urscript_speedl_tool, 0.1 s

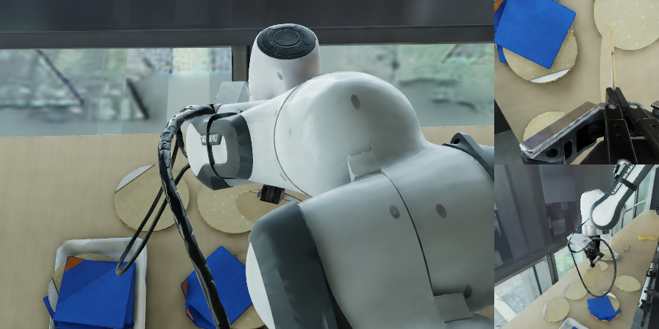R 46 1046 613, -1 100 0, 26 0 97, 3. Camera 1211, 0 85 53, 100 0 0

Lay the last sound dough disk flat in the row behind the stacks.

speedl(in_tool([-0.009, 0.028, 0.000, 0.00, 0.00, 0.00]), a=5)
rq_move(246)
